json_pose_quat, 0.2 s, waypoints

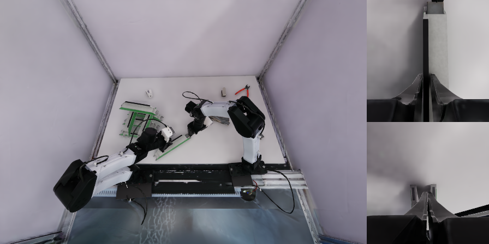R 227 -19 24, -11 14 -98, -86 -52 2, 0. L 176 106 56, 42 -72 -55, -86 -50 0, 7. Camera -145 29 852, 49 -1 -87, -7 -100 -3
{"right": {"position": [0.227, -0.019, 0.024], "rotation": [0.032, -0.867, 0.490, 0.082], "gripper": 0.000}, "left": {"position": [0.176, 0.106, 0.056], "rotation": [0.235, 0.764, -0.440, 0.409], "gripper": 0.007}}

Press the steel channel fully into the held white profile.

{"right": {"position": [0.217, 0.016, 0.034], "rotation": [0.058, -0.865, 0.489, 0.099]}, "left": {"rotation": [0.235, 0.764, -0.440, 0.410], "gripper": 0.000}}
